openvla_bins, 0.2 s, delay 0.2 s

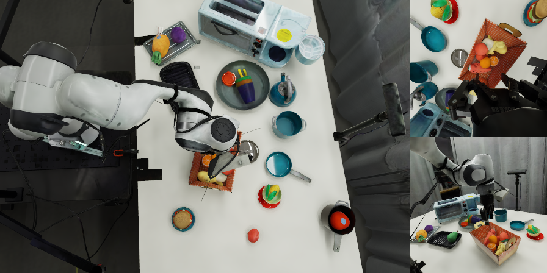R 48 51 1117, 0 21 98, -96 28 -6, 67. Camera 1285, 0 -23 -97

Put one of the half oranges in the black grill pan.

128 133 150 128 128 128 193
